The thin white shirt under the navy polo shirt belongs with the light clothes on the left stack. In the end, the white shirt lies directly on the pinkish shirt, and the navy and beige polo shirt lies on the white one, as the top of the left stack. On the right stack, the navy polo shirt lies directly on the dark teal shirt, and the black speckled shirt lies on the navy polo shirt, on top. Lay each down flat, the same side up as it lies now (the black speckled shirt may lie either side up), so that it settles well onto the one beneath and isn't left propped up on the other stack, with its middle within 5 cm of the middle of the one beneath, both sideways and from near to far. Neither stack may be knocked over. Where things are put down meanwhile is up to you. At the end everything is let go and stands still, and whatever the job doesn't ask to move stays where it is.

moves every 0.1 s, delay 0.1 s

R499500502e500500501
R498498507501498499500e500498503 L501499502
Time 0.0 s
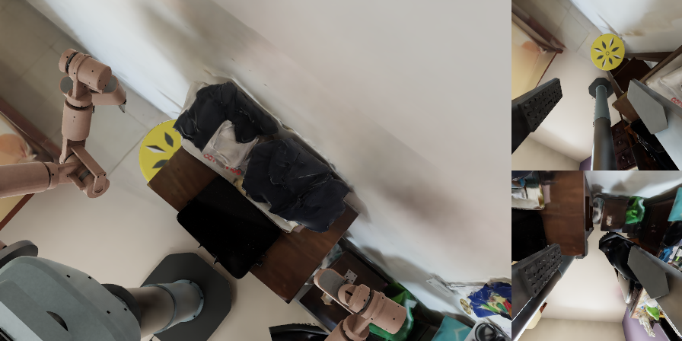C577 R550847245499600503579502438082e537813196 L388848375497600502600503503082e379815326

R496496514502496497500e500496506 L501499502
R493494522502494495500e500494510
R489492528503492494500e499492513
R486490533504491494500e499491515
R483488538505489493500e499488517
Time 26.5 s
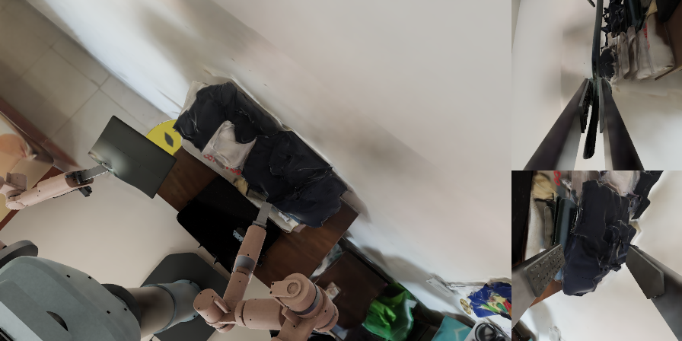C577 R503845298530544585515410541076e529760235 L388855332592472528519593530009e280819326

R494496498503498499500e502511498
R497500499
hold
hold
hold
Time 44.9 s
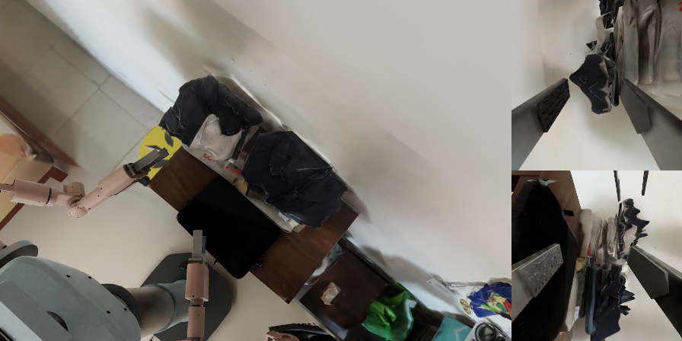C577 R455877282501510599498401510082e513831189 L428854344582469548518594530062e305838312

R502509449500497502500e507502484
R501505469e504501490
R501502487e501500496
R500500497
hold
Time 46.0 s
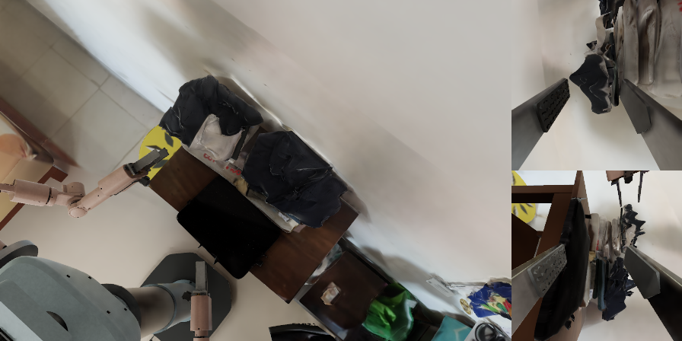C577 R456883263497510599500400510071e513832182 L428854344582469548518594530062e305838312

R497514502501500500500
R497513502
R498510502
R498510502501500500486
R498512503502500500486
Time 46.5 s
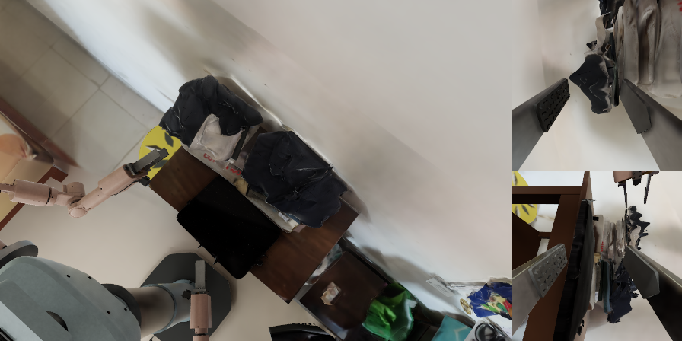C577 R455890265497508600500400508066e508835182 L428854344582469548518594530062e305838312

R498514504502500499495
R498513504
R498513504
R498513504
R501508507501500500492
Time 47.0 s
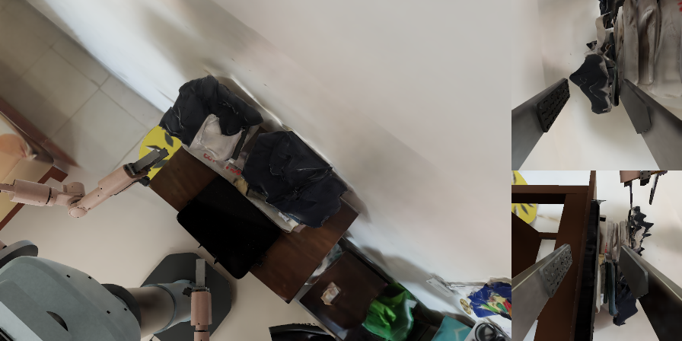C577 R454897266497506600500400506058e501837182 L428854344582469548518594530062e305838312

R504504511501500500492
R506503513
R506503512
R507502512500500500494
R507501513500500500494
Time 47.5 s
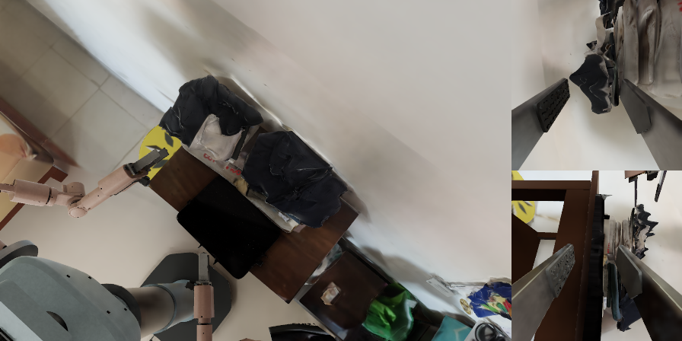C577 R456900272497506600500400506049e498837184 L428855344582469548518594530062e305838312

R507500513
R505500510
R503500505
R502500502
R501500502
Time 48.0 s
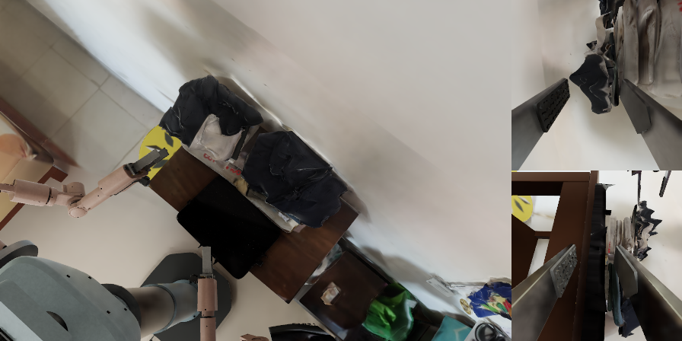C577 R458900276497505600500400505045e499837186 L428855344582469548518594530062e305838312

hold
R501500501500500500460
R501500500500500500460
R501500500500500500481
R500501500500500500490
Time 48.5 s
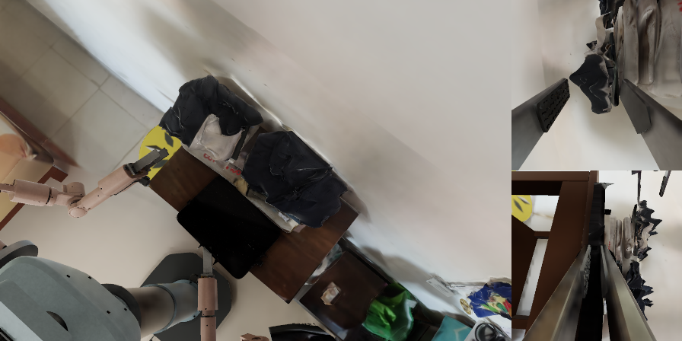C577 R458900277497505600500400505010e499837187 L428855344582469548518594530062e305838312

R500500500500500500491
R501500500500500500491
R498496497501500500491
R496490494503500500491
R496488493503500500491
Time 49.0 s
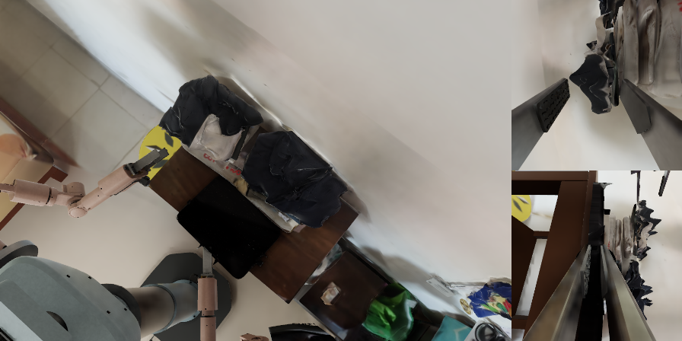C577 R458899276497504600500400504010e499837187 L428855344582469548518594530063e305838312

R495488493503500500491
R497492496
R497493496502500500491
R496489494503500500491
R496487493503500499491
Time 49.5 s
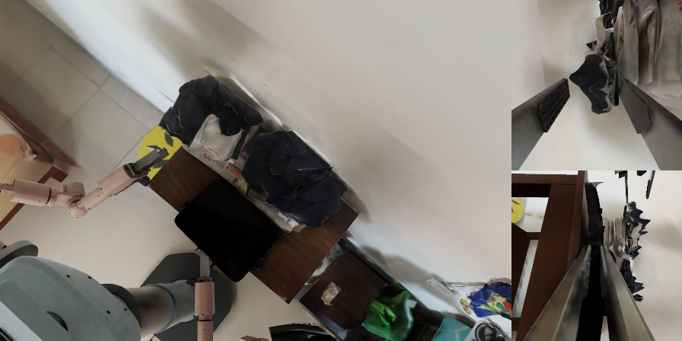C577 R457893274498500600501400500010e499837185 L428855344582469548518594530063e305838312

R495487493503500499491
R497493496
R499498499
hold
hold
